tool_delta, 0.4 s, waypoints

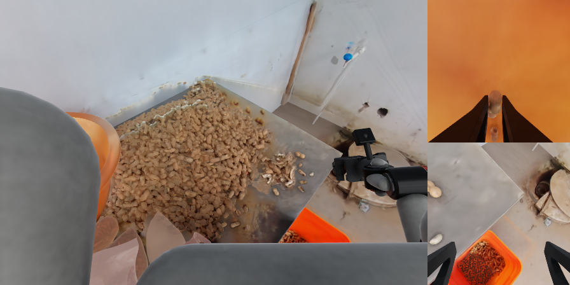R 424 528 409, 12 69 72, 98 -18 1, 89. L -471 564 315, 0 100 -2, 62 -2 -78, 13. Base. Camera 616, -1 72 69, 100 1 0

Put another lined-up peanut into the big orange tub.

R500500500500500500500 L505495530501501500510 B500500500
